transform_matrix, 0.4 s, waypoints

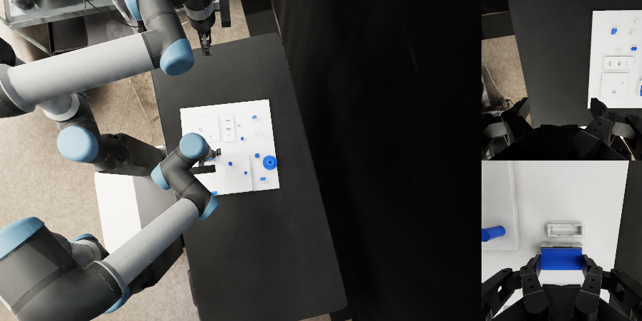R 392 129 52, -1 0 -100, -99 14 1, 54. L 510 454 301, 0 0 -100, -15 -99 0, 85. Camera 500 -19 1081, 2 9 -100, 97 -25 0
right matrix: -0.136 -0.991 -0.006 0.392 -0.991 0.136 -0.002 0.129 0.003 0.005 -1.000 0.052; gripper: 0.054
left matrix: 0.988 -0.154 -0.003 0.510 -0.154 -0.988 0.002 0.454 -0.004 -0.002 -1.000 0.301; gripper: 0.085

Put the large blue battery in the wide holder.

right matrix: -0.138 -0.990 -0.007 0.392 -0.990 0.138 -0.001 0.128 0.002 0.007 -1.000 0.047; gripper: 0.015
left matrix: 0.988 -0.152 -0.004 0.509 -0.152 -0.988 0.003 0.454 -0.004 -0.002 -1.000 0.301
